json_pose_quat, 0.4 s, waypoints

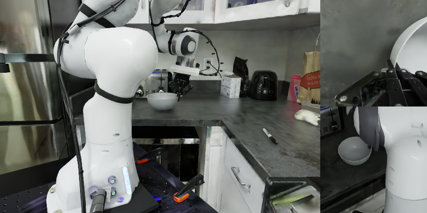R 489 334 68, -11 11 -99, -71 68 16, 4. Camera -149 -447 298, 54 80 -26, 83 -56 0
{"arm": {"position": [0.489, 0.334, 0.068], "rotation": [0.031, 0.392, -0.917, -0.074], "gripper": 0.004}}

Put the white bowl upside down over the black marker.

{"arm": {"position": [0.501, 0.233, 0.160], "rotation": [-0.065, 0.380, -0.908, 0.165], "gripper": 0.000}}
